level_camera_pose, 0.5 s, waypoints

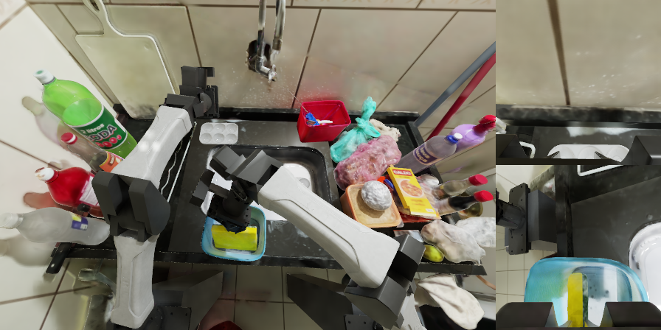R -38 522 67, -47 81 -36, 9 45 89, 10. L -141 519 482, 3 63 77, 100 -1 -3, 40. Camera 625, 0 89 45, 100 0 0
R491630267453581464509545589010 L465630371503563577600499497040

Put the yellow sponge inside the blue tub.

R491630267453581464510545589038 L465630371503563577600499497046
